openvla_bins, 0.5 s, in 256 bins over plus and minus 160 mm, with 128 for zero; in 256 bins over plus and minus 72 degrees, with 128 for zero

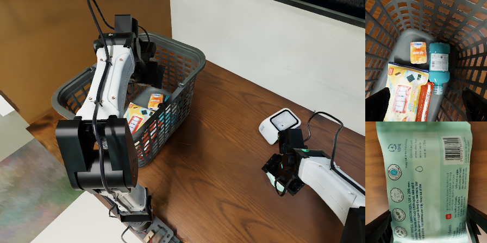R 330 189 738, 21 39 90, 67 61 -42, 74. L -111 -129 691, 14 10 98, 98 12 -15, 82. Camera 727, 0 -59 -80

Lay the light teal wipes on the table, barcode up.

128 128 128 128 128 128 164 119 200 155 95 133 141 214
